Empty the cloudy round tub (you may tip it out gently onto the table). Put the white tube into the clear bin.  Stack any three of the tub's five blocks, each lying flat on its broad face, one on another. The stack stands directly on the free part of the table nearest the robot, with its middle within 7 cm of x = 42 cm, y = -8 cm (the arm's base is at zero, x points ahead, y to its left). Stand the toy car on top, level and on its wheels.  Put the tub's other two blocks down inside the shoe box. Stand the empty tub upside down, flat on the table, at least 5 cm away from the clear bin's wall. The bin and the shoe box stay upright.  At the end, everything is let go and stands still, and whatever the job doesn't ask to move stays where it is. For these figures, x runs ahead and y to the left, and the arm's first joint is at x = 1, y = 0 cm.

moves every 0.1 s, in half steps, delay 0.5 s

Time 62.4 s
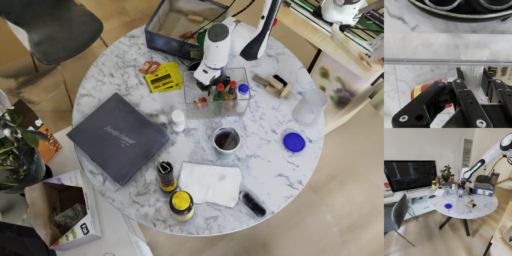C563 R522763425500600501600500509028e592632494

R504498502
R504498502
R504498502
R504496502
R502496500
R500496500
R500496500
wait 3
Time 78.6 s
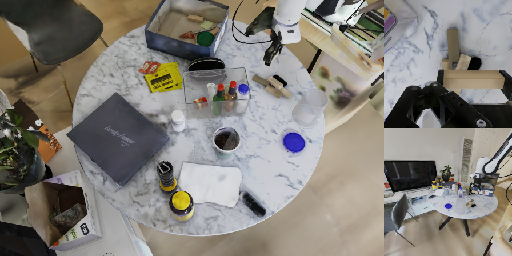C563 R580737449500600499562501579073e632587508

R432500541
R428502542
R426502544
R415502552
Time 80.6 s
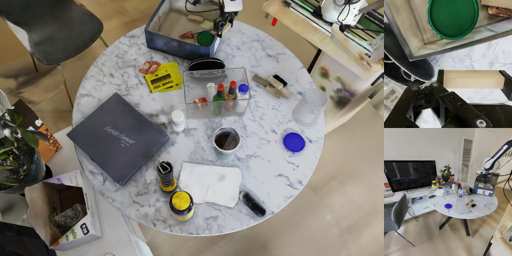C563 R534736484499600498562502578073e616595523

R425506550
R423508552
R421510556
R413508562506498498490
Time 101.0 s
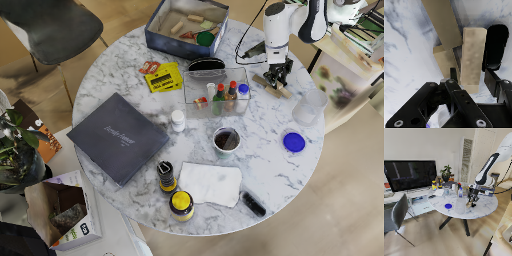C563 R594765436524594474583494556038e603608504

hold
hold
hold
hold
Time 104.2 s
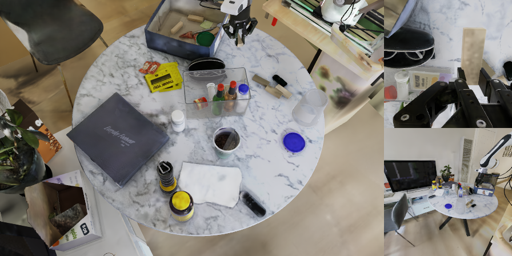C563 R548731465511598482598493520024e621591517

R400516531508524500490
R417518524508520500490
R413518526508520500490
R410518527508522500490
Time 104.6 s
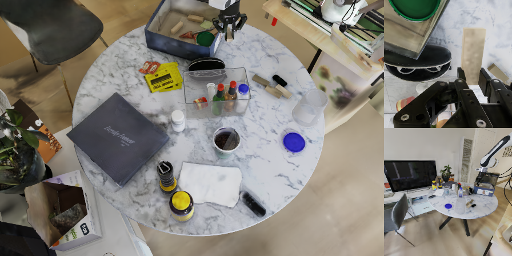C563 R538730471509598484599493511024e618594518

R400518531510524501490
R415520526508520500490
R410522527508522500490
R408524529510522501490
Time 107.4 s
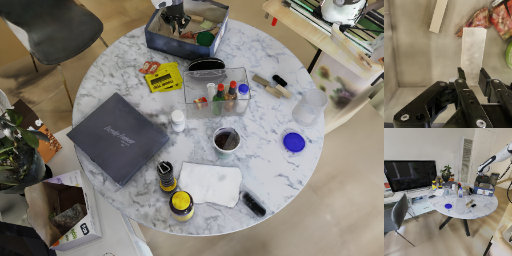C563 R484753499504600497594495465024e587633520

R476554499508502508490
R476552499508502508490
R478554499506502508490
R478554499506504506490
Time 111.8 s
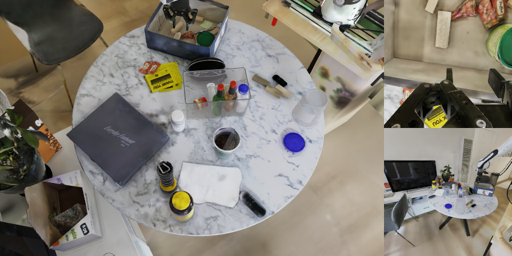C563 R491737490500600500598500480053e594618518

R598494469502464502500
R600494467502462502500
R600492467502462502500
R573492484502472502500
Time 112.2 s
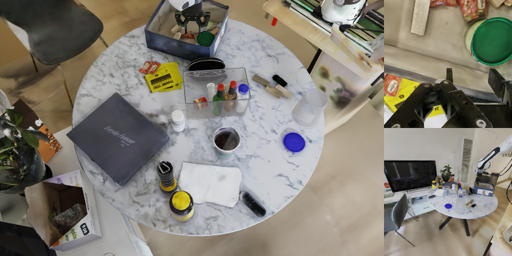C563 R503737484501600499600499494053e599611517

R571492486502472502500
R573494484502470502500
R583496474502466502500
R565496483502474502500
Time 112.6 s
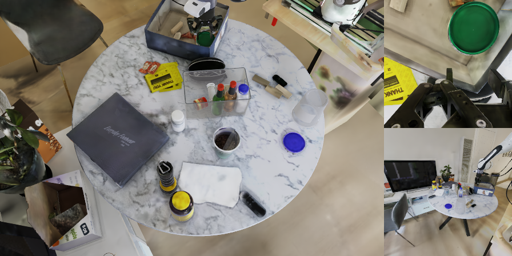C563 R516738477501600499599499512053e604605516

R567494481502472504500
R569492479502470504500
R579494474502466504500
R588494468502464502500
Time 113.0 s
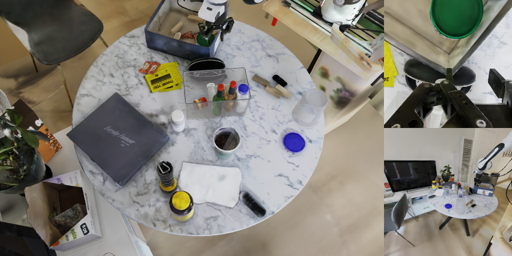C563 R526737472502600499597499526053e609601515

R590492469502462504500
R590492469502462504500
R563492483502472504500
R563492483502474504500
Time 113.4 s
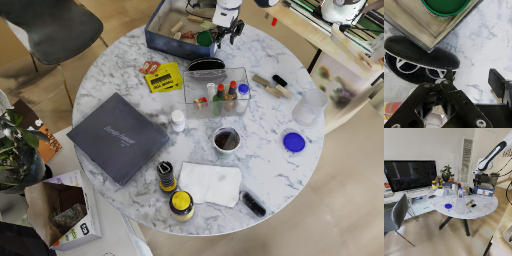C563 R536737466502600499592499539053e613597513

R563492479502470504500
R574494472500466504500
R557494479502474504500
R559498479502474504500
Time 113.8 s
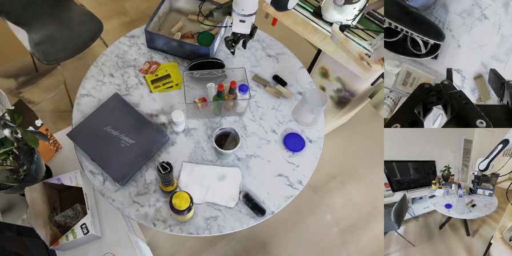C563 R550737459502600499584499554053e618594511

R563500475502472504500
R574504468500466504500
R568528469500470504500
R557550475500474504500
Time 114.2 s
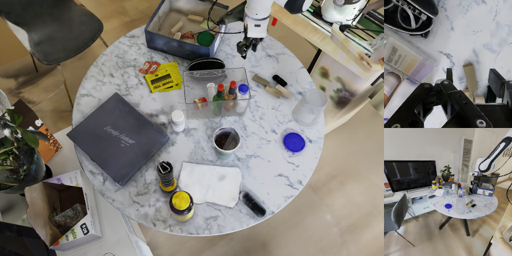C563 R560737454502600499575499566053e622591509

R545570480500478504500
R527590485500488502500
R513598489e428554464
R502594492
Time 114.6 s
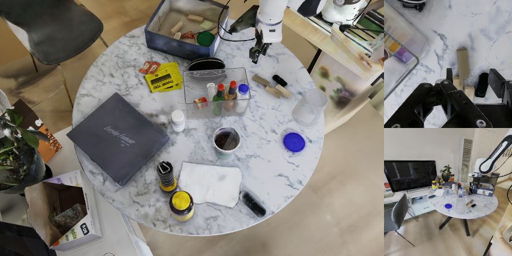C563 R570738450502600500566499575053e625590508

R495584490
R489560487
R487550487
R487542489
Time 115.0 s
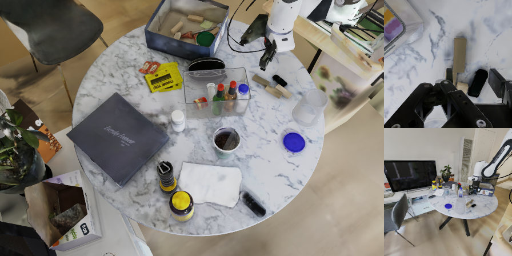C563 R577746448499600501556500583053e622593505

R486540491
R488536491
R488534491
R488534491
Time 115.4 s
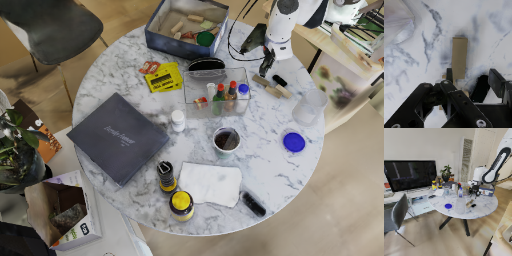C563 R579757448501600500555499583053e614599501

R488532491
R488532493
R490526494
R490520494
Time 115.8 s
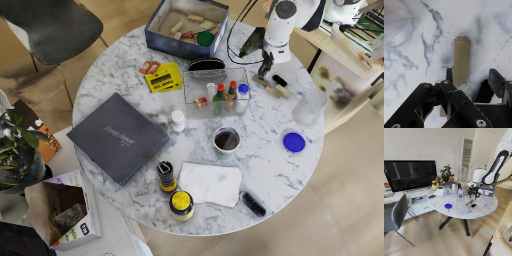C563 R579761447501600500555499583053e611602499

R490516494
R488512493
R488512495
R490510495
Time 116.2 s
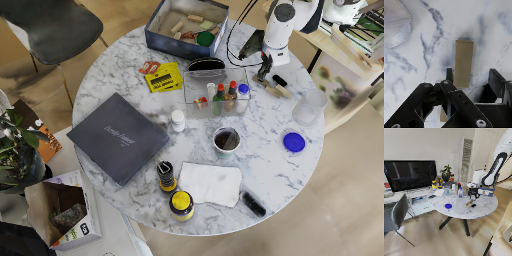C563 R579764447501600500555499583053e610604498

R494508496
R498506498
hold
hold
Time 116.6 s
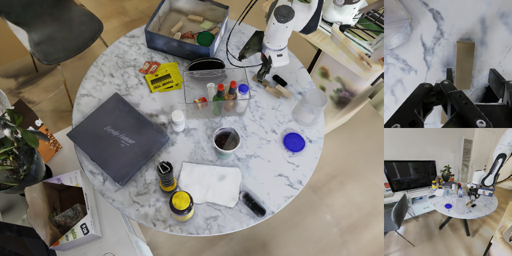C563 R578765447501600500556500583053e609605497

hold
hold
hold
R500506500
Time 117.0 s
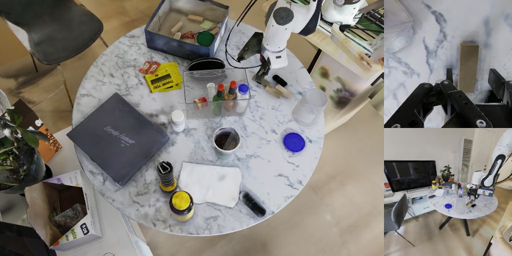C563 R577766446500600500556500583053e608606496

R500514500
R500518500
R500522500500498498500
R500520498
R498516498
R498512498
R498510498
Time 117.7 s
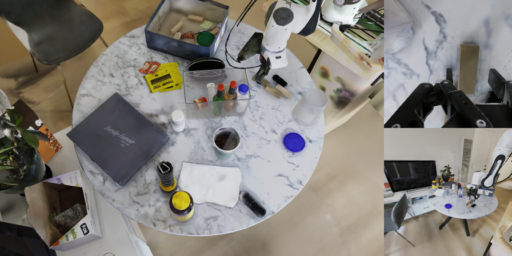C563 R577767447500600500556500583053e608606496

R500506498
R500504498
hold
hold
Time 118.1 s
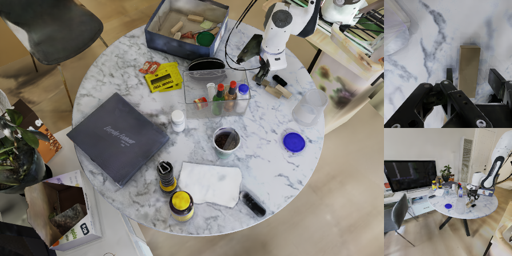C563 R577769447500600500556500583053e606608495

R498502498500500500460
R500502500500500500460
R500502500500500500460
R500500500500500500461
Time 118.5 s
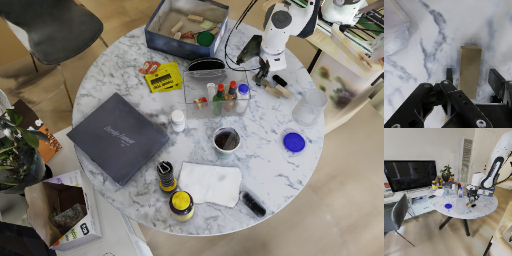C563 R577770447501600500556500583053e606609495

R500500500500500500470
R500500500500500500476
R500500500500500500477
R500500500500500500477
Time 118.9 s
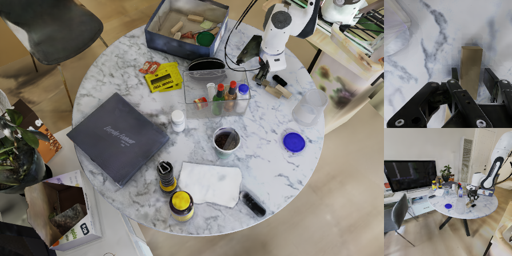C563 R577770446500600500556500583035e606609494

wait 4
R500474500
R500450500
R497438528500506500490
R495434562502512500490
R498442580504512498490
R503464594504512496490
R507482590504512496490
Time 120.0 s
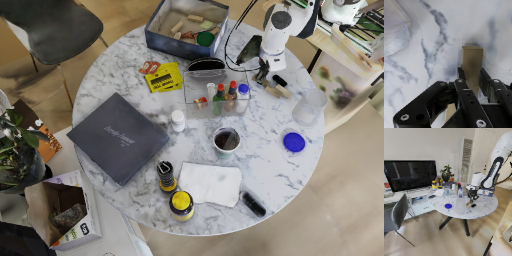C563 R577770446500600500556500583024e606608495

R510494581502510496490
R509498569502508498490
R507504550
R508508536500502500490
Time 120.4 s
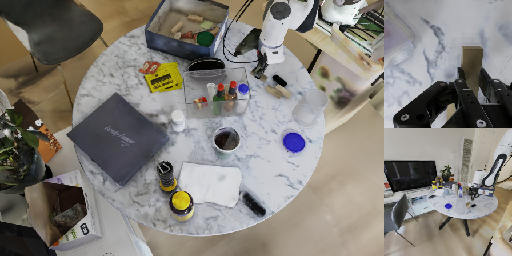C563 R574764450499600498561502579024e608604499

R509510526
R509514518500500498490
R509512510
R508514506
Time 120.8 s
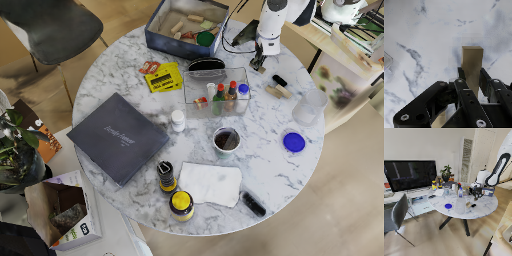C563 R573765461500600500566500575024e609603503

R506514504
R504518502
R502516500
R500512500
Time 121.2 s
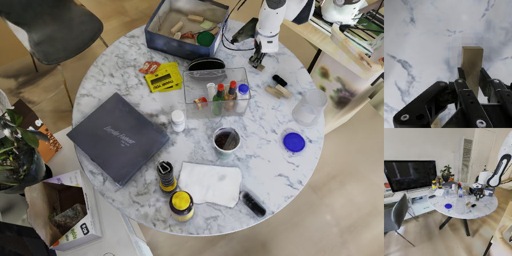C563 R573766465500600500567500574024e608604503

R500506498
hold
hold
hold
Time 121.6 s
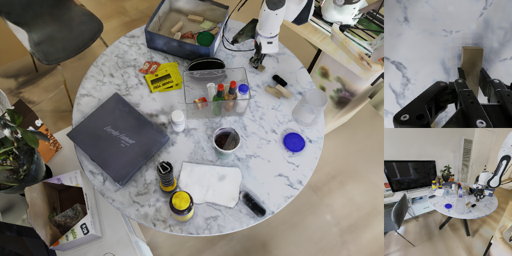C563 R574768465501600500567499575024e607605503

hold
hold
R500500502500500500517
R500500502500500500517
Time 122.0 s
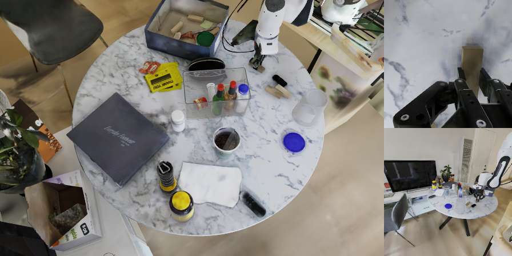C563 R574770465501600500566499575024e606606502

R500500500500500500517
R500500500500500500510
hold
hold
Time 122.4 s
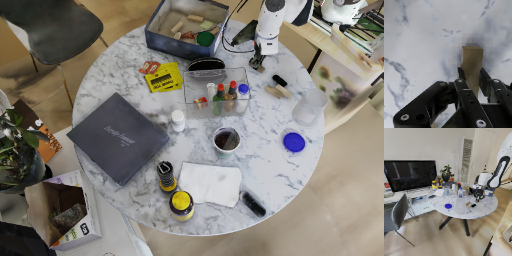C563 R574770465501600500567499575024e606606502

hold
hold
hold
hold
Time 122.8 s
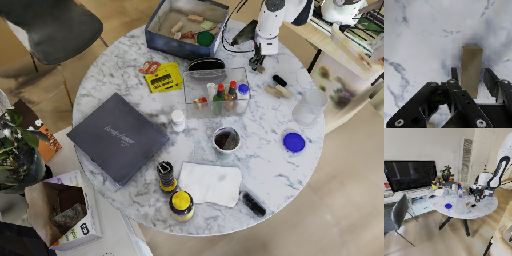C563 R574770465501600500567499575041e606606502

hold
R500476500
R500454500
R509442472500500500512
R520438453502498500512
R528448457504496498510
R539464448506496498500
R541480444506498498500
R541490444506498496500
R537496442508498496500
R527500445508498496500
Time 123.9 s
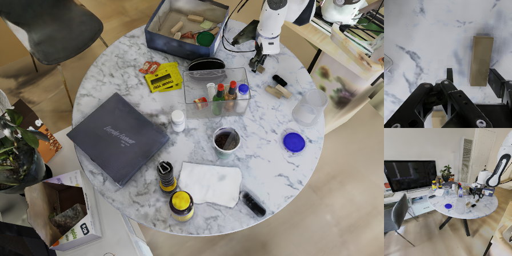C563 R574765459499600497566503575053e608603502

R521502451506500498500
R516506457506500496500
R514508469506500496500
R509512478506502496500
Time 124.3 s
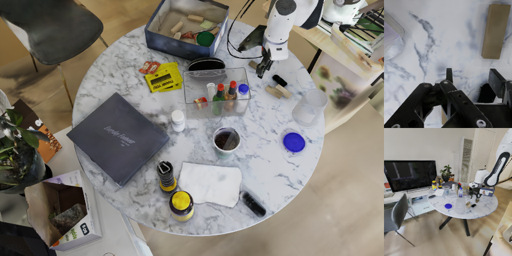C563 R579762449499600497564503577053e611602499

R509516484506502496500
R506518490506502496500
R504518494506502496500
R502518496506500498500
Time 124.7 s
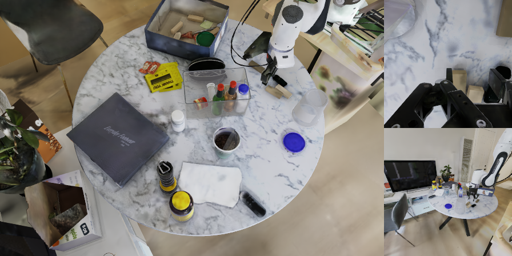C563 R582762441498600497562503578053e612603494

R502518496506500498500
R500514496506500498500
R500510498
R498506502
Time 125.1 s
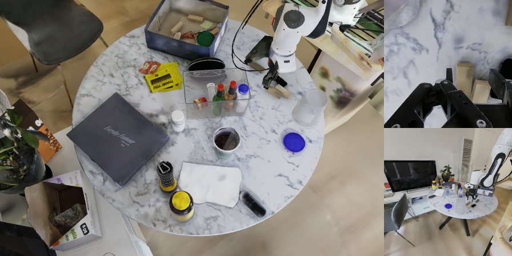C563 R584764437499600497562503578053e611604492

R498504506
R498502508
R498502508
R498500506
